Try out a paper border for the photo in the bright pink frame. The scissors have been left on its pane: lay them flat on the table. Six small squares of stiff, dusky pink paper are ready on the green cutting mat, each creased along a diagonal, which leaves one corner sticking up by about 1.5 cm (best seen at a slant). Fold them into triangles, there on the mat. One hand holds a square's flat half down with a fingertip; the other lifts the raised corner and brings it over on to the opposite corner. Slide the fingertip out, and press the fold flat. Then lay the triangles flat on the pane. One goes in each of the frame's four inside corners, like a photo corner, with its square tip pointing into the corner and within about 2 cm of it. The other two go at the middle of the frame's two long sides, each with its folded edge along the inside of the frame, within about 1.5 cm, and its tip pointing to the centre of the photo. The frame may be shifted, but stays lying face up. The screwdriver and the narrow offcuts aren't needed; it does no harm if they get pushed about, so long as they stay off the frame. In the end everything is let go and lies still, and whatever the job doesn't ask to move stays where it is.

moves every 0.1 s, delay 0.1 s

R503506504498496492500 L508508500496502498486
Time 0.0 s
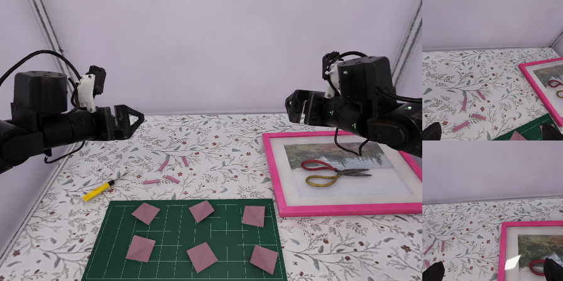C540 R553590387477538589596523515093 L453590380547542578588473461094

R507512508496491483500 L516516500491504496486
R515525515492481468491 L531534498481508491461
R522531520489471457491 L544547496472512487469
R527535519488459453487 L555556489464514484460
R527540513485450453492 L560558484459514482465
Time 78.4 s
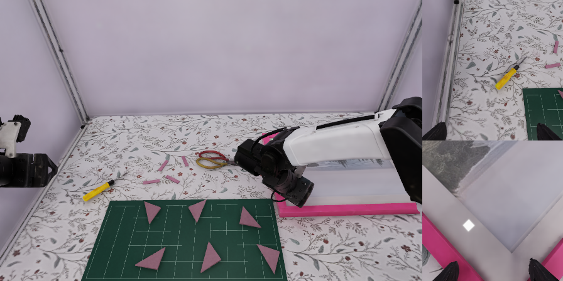C540 R552650375542579544572501430065 L402610361503572569600499496084

R509499498499501497500
R505498499
R501497500
R500497500
R499498500
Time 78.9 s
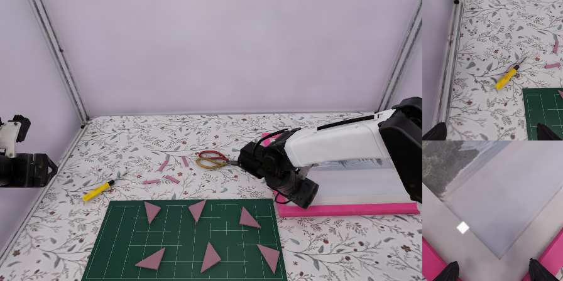C540 R555650374545579543571498430065 L402610361503572569600499496084

R499498500
R499498500
R499498500
R499498500
R499498501
R499498501
R499498501
R499498500
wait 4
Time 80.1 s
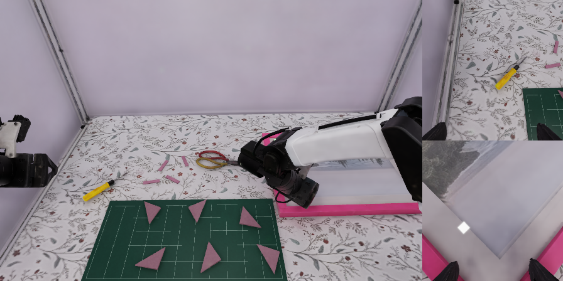C540 R555650374544579543571499430065 L402610361503572569600499496084

hold
R488495502501496502500
R476489504502492504500
R451481505503484507506
R427472507504476509506
R407471504504470510510
R400476499502467509506
R402488491500465506509
R404500485498464503506
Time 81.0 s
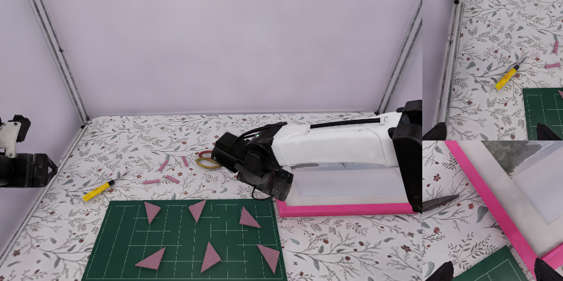C540 R530638374523578558587510452076 L402610361503572569600499496084

R406508478498464500509
R406508473498464500506
R406507468499463500509
R407507463499463500506
R410509457500463500505
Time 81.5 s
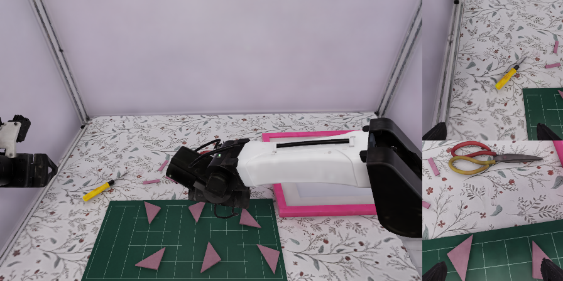C540 R499638364499578563599509490089 L402610361503572569600499496084

R411511452501463500500
R418513449501464500500
R422513448502466500500
R432513453502470500500
R440513457502473501500
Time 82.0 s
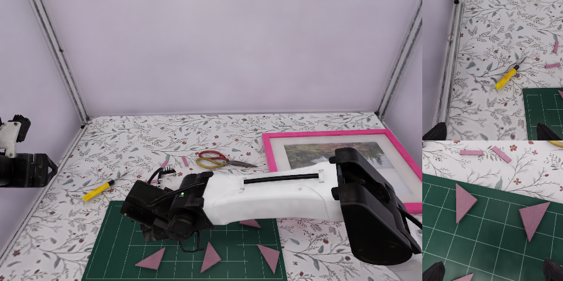C540 R473641345477577560595506530092 L402610361503572569600499496084

R453517465501478500500
R462520472500481500500
R471523481499486499500
R478525487498489498500
R482522491498491499500
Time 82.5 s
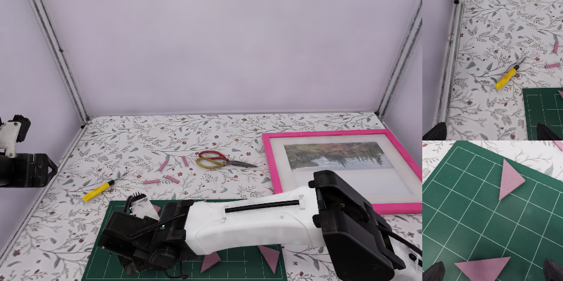C540 R464647335469577556588500548092 L402610361503572569600499496084

R485519492498493500500
R486514493498494501500
R486511493498495502500
R486512493498495502500
R486511493497495502500
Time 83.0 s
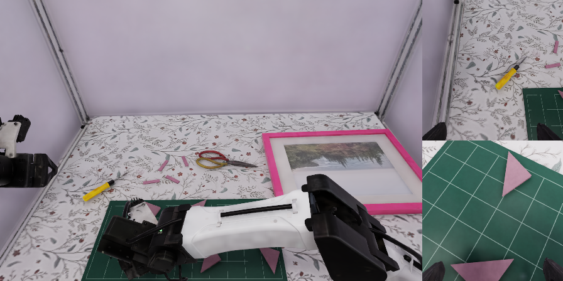C540 R463650335470578555587498550092 L402610361503572569600499496084

R486512493497495502500
R486512493497495502500
R487510494498495502500
R490503495499497502500
R491495497500498503500
R494492498
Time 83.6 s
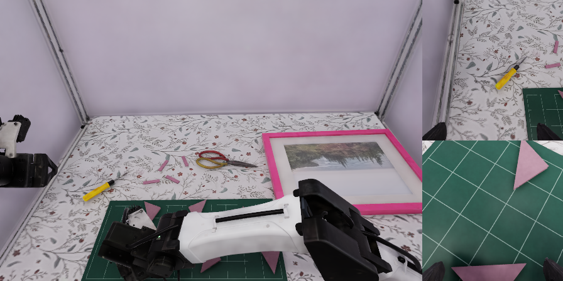C540 R461654333468579552585499553092 L402610361503572569600499496084

R497495499
hold
R502499501
R503499501
R503499501
R503499501
R502499501
R503500501
R503500501
R502500501
R502500501
R504504500500500498500
R505508500500499496500
R506512499500499496500
R506515499499500495500
R506515499499500496500
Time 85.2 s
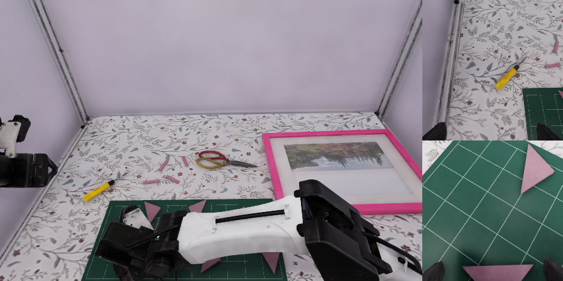C540 R460653333466578552584501554092 L402610361503572569600499496084

R504514500499500496500
R503514500499500497500
R503514500499500497500
R503513500499500497500
R503513500499500497500
R503513500499500497500
R503513500
R502511500
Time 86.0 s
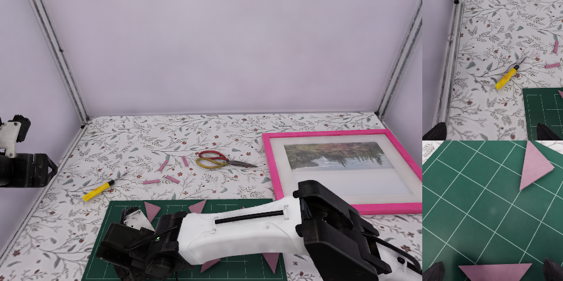C540 R460655333467579552584499554092 L402610361503572569600499496084

R501506500
hold
hold
hold
hold
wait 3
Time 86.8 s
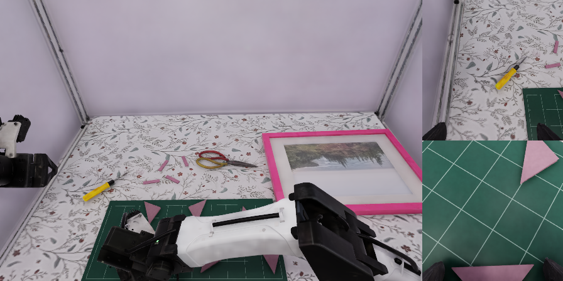C540 R461657333469580551584498554092 L402610361503572569600499496084

hold
hold
R498500501
R498501501
R498501501
R499501501
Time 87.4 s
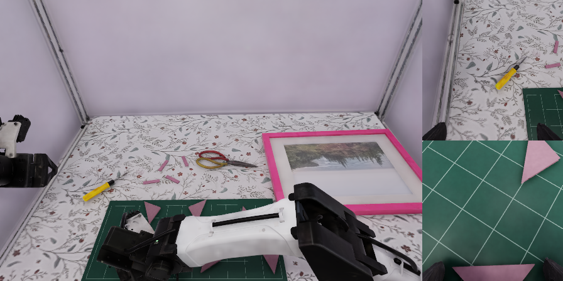C540 R461657332469580551584498555092 L402610361503572569600499496084

R499501501501500501472
R499501501501500501472
R499501501501500501482
hold
hold
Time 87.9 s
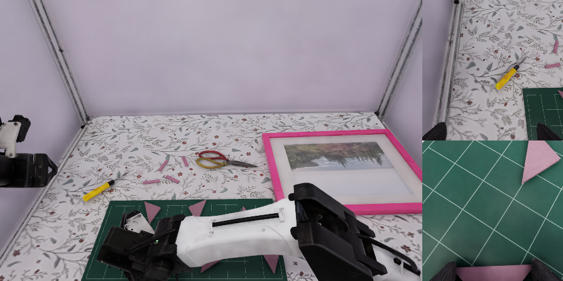C540 R461657332469580551584498555069 L402610361503572569600499496084

hold
R498481501501500504506
R496461501502500507500
R504456510501504508500
R511453519500508508500
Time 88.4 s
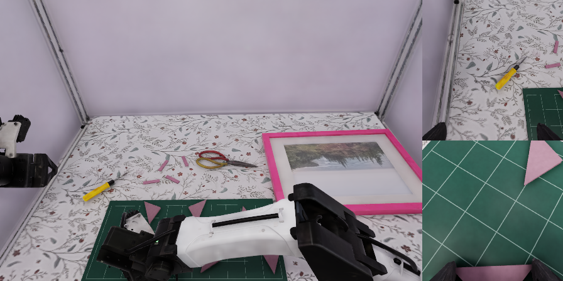C540 R460657333467580551584499555069 L402610361503572569600499496084

R529449537500517509500
R543448553499525510500
R562455563498532508500
R571459565498536507500
R578465558498537506500
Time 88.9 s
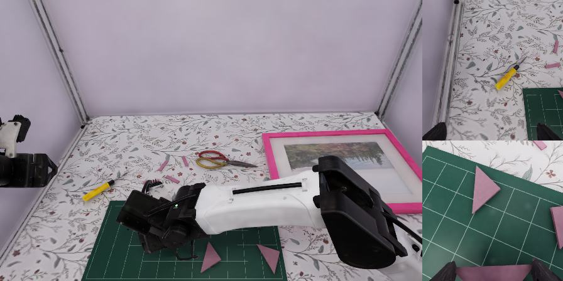C540 R472647347474579555593506536069 L402610361503572569600499496084

R581470550499536505500
R583475541499536504500
R584476537500536504500
R585480532501536504500
R588483527502537502500
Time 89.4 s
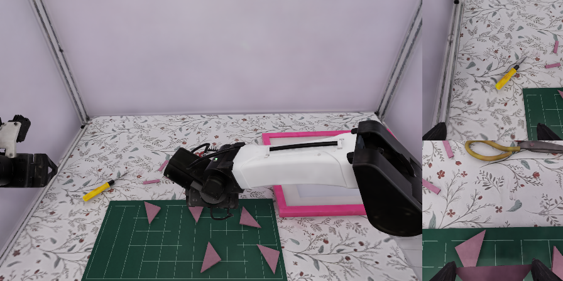C540 R500643367496581559599509495069 L402610361503572569600499496084

R589487521502536501500
R589489517503536500500
R587493510503534499500
R583494506503533498500
R572496501503529497500
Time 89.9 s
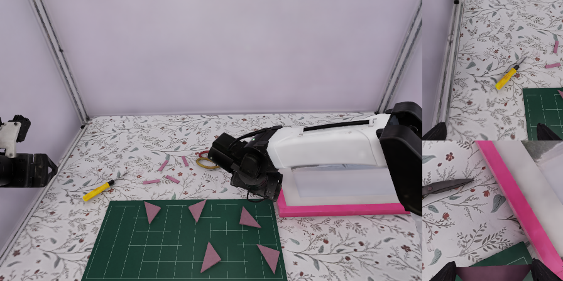C540 R531644376520582554589508455069 L402610361503572569600499496084

R563497498502525496500
R551500495501520494500
R543502493500516493500
R533503492500512493500
R527506491499509492500
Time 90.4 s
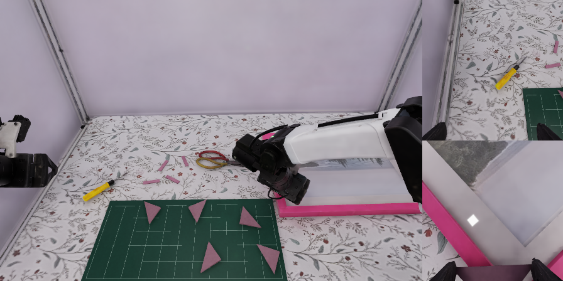C540 R548648377535581546575505434069 L402610361503572569600499496084

R521505492499506492500
R517505493499504492500
R516503494499504492500
R515501494499503493500
R514498495500503494500
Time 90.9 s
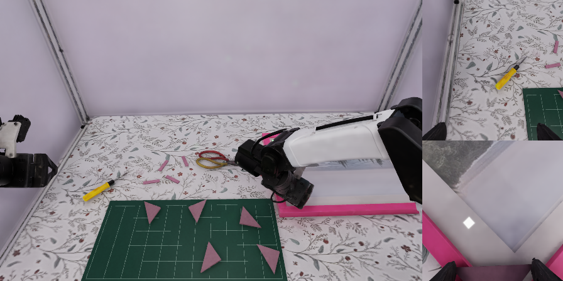C540 R551652375539581544572502431069 L402610361503572569600499496084

R513497495500503494500
R513497495500503494500
R513496496500502494500
R511497496500502495500
R509498497499501496500
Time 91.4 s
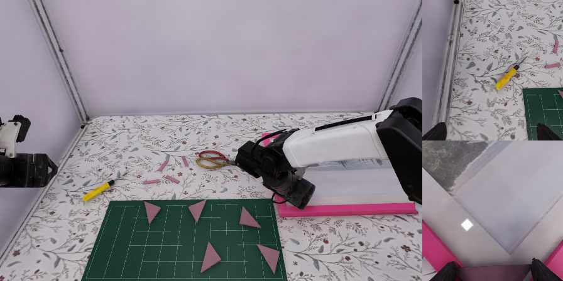C540 R553651375542579544572500430069 L402610361503572569600499496084

R505498498
R503499499
hold
hold
hold
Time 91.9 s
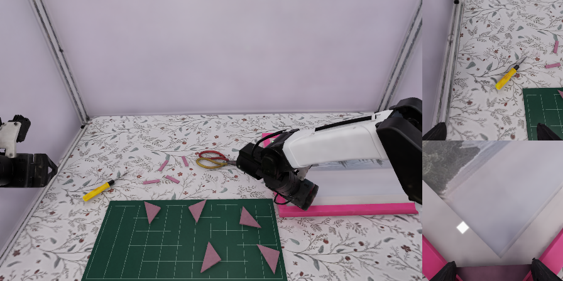C540 R554651374545579543571498430069 L402610361503572569600499496084

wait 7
R498503500500501501500
R498506499
R497509499500502501500
R498512499
R498512499
R498511499
R497507500500502501514
R497505500500502501506
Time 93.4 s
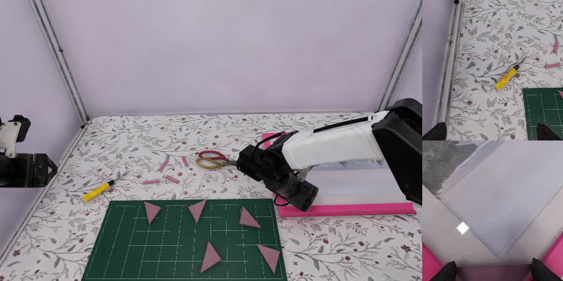C540 R555653374545579542570498429071 L402610361503572569600499496084

R496498501502501502500
R494491502503501504495
R493482503505501506500
R492474504507501508500
R489473504502494508500
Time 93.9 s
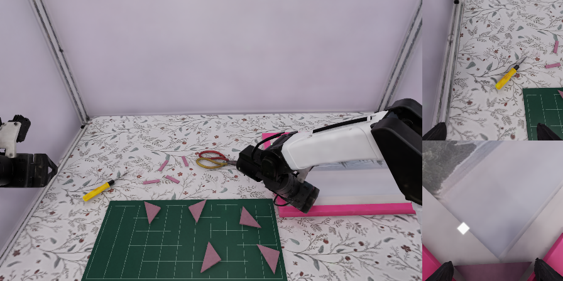C540 R555652374545579543569499428075 L402610361503572569600499496084

R487477503496488506500
R481484501486473504500
R475490499477461503500
R467488498474447504507
R461484498473438506507
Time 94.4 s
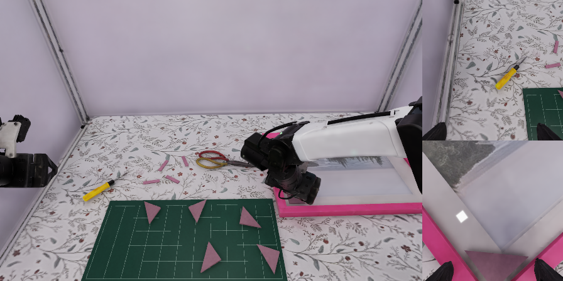C540 R553648374535584541582493444076 L402610361503572569600499496084

R455482497476431508508
R451481497479427510500
R450484494484423512505
R450485492487421514500
R450485491492419516506
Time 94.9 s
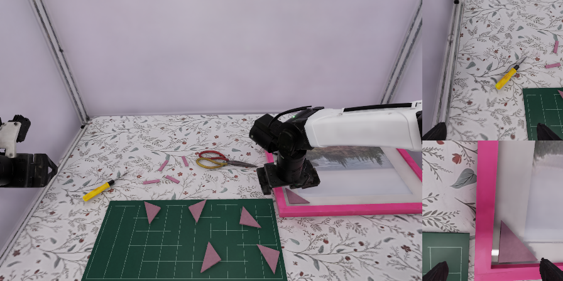C540 R544646370503597523596491526087 L402610361503572569600499496084

R450484491495418519500
R449484492501418523500
R449485493504419526500
R451489491507420528500
R452493490509421530500
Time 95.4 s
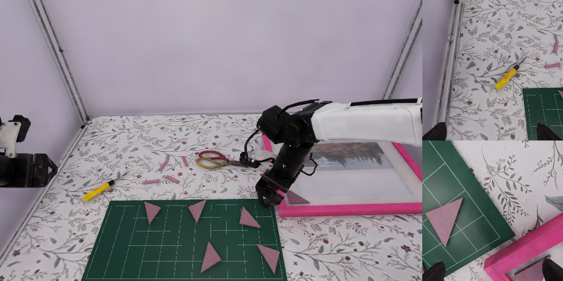C540 R535645367473596504541508591091 L402610361503572569600499496084

R456496491511427532500
R459496491512433533500
R464497492510446531500
R468498492508455529500
R472501491504467524500
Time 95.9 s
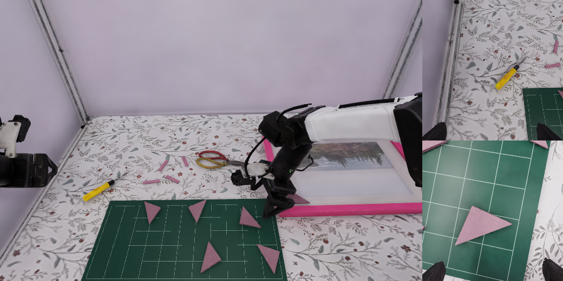C540 R529650364456588484475505597091 L402610361503572569600499496084

R477503489501475520500
R480501490500483516500
R483499492499488513500
R484496494498492512500
R486496494497494510500
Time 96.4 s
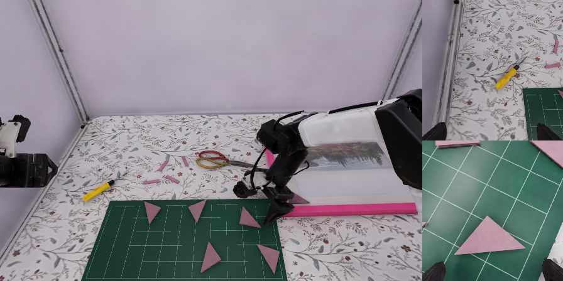C540 R526654362452584475453500588091 L402610361503572569600499496084

R486496494497496509500
R486494495497497509500
R486494495497497509500
R487494495497497509500
R488495495497497508500
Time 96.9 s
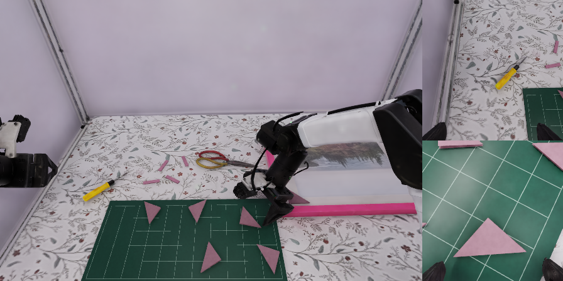C540 R526654361450583474452499588091 L402610361503572569600499496084

R491495496497498506500
R493496498498499505500
R495496499499500503500
R497496501
R499498501
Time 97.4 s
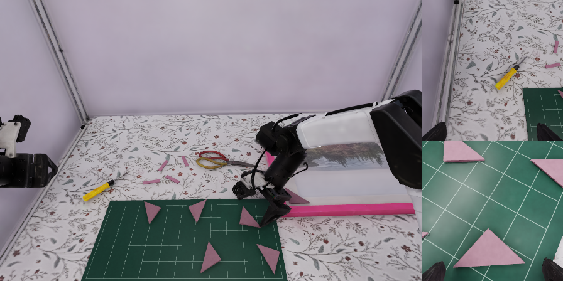C540 R523654360446579471450498587091 L402610361503572569600499496084

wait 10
R501503499498501499500
R501507498496502497500
R501510497496501497500
R502513496496500497500
R502514495497499497500
R502512495497499498500
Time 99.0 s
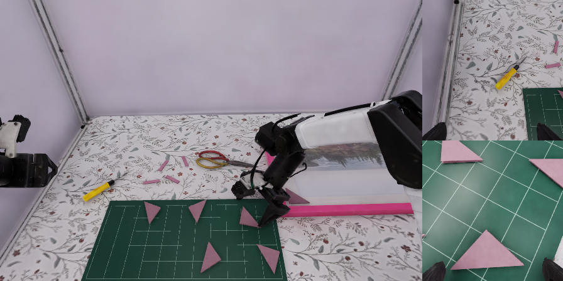C540 R523654361446578470451499587091 L402610361503572569600499496084

R502509496
R502508496
R502507496
R502507496
R502506496
R502506496
R502506496
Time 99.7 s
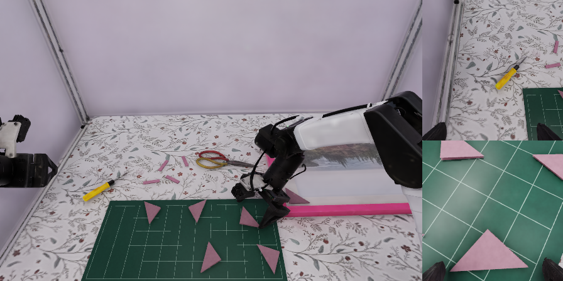C540 R523656360446578469451501587091 L402610361503572569600499496084

R501504497
R500502498
R500501498
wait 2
R500501497500499499500
R501502496500498499500
R501503497
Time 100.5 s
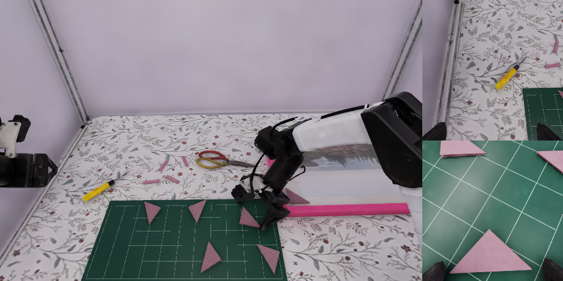C540 R523657360447579468450502587091 L402610361503572569600499496084

R502503498
R503503498499499499474
R503502499499500499474
R502501499499500499483
R502501499
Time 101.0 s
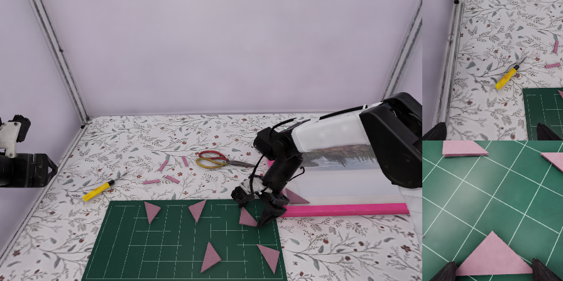C540 R523658359447579467449501586069 L402610361503572569600499496084

R502501499
R502501499
R500485503504500502506
R497469506507500505500
R498458518510505505500
R498449530513510506500
R502440555515521506500
R506437575515530506500
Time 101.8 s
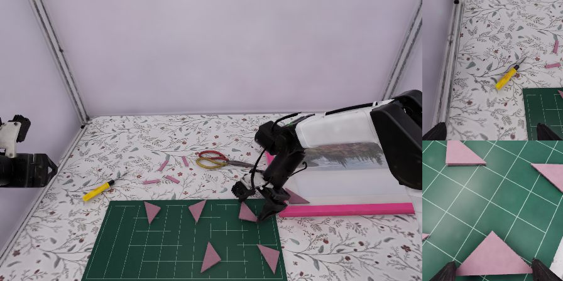C540 R523651361445579472450496587069 L402610361503572569600499496084

R515444591512539505500
R521452596510544504500
R526463593506546504500
R529472591504547504500
R534483589501547505500
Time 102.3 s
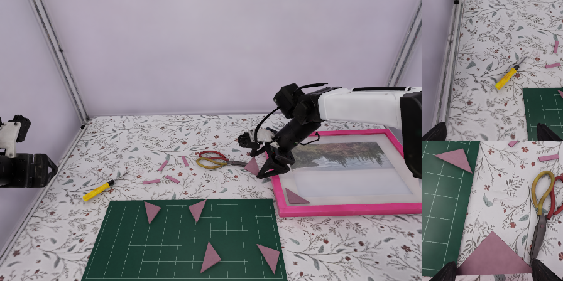C540 R530637389439579505492488599069 L402610361503572569600499496084

R538493589499548505500
R542500583498546506500
R543500579499544506500
R539499569501539507500
R535498562502535507500
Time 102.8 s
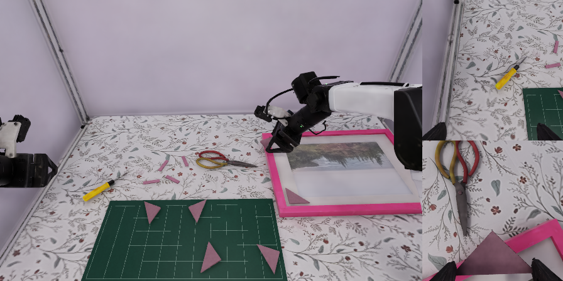C540 R544641415447580529542495591069 L402610361503572569600499496084

R528501550502529506500
R522504542502524505500
R515507531502518503500
R510508523502514502500
R506504518503510502500
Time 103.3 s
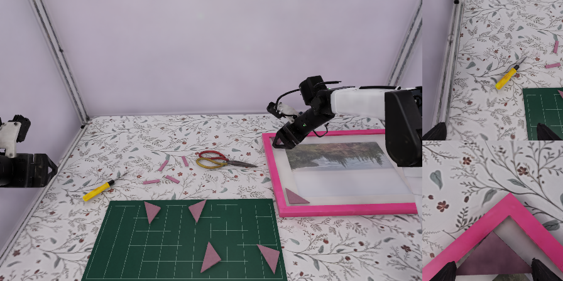C540 R553650425455581536565503576069 L402610361503572569600499496084

R504501516504507501500
R503495516505506501500
R503493516506505501500
R503491516506505501500
R502489516507504501500
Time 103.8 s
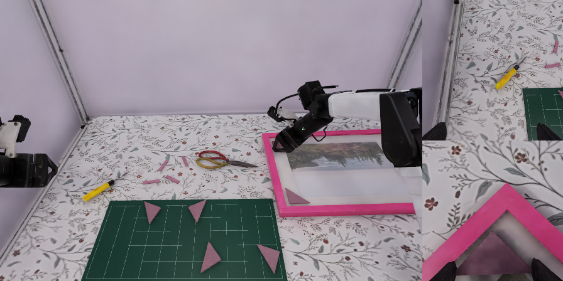C540 R553653425456583535568505573069 L402610361503572569600499496084

R502489516507504501500
R502489516507504501500
R502490515506504501500
R502491511505503501500
R501493508504502501500
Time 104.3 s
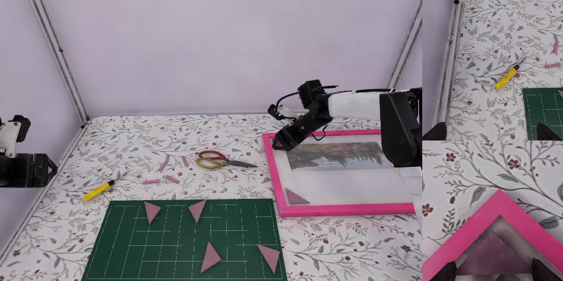C540 R554652427457581539570503572069 L402610361503572569600499496084

R501494505
R501496502
R501497500
R500498499
R500498498
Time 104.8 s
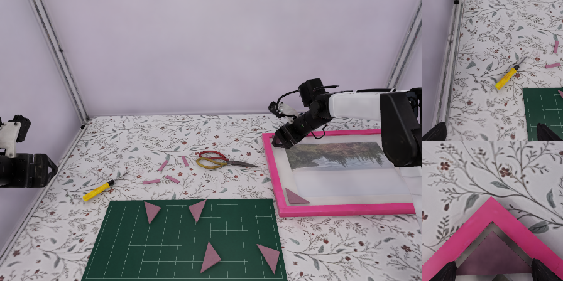C540 R554651429457580542571501570069 L402610361503572569600499496084

R500498498
R500498498
R500498498
R500498498
R500498498
R500499498
R500499498
R499502499
R498505500
R498508500
R498510501
R498511501
R498512500
R498511500499499500514
R498511499499499500506
R498499501501499500500
R498488502503499501495
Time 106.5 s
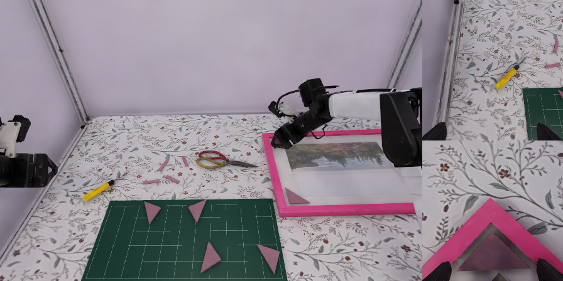C540 R554651430457579543571501570078 L402610361503572569600499496084

R497479503505499501500
R497471504506499501500
R486471500507497502500
R476476494507496502500
R454484483507492503504
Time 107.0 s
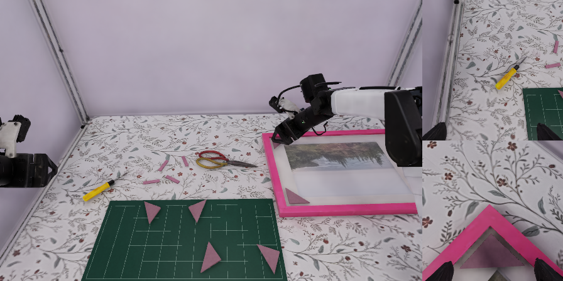C540 R553646430456577546571499570075 L402610361503572569600499496084

R435490472507489504500
R419492461507487505507
R414490456508487507505
R420488455508488508507
R427486456509489509505
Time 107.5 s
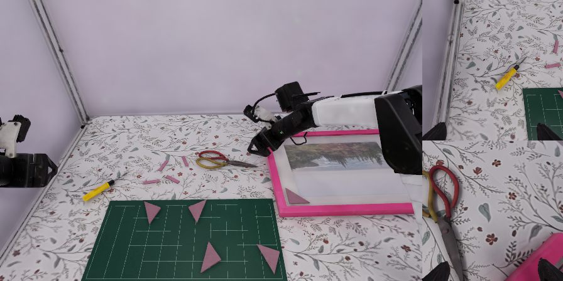C540 R530645416446574541559498581083 L402610361503572569600499496084

R434488454509490509507
R437491450508490509500
R440494445506490509500
R442495443506490510500
R449497443505490509500
